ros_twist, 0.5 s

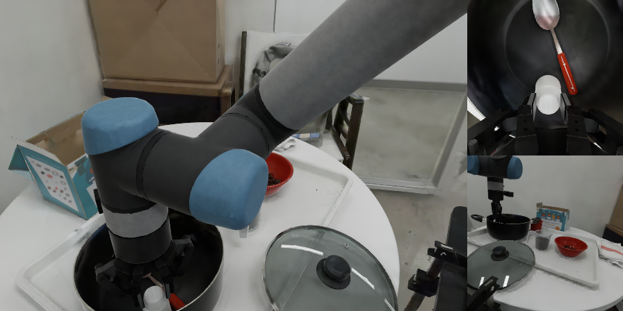R 562 213 96, 1 0 -100, -51 -86 -1, 31. Camera 288 400 544, 47 -69 -55, -83 -56 0

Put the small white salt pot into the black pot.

twist: {linear: {x: 0.000, y: 0.000, z: -0.005}, angular: {x: 0.00, y: 0.00, z: 0.00}}
gripper: {position: 0.048}
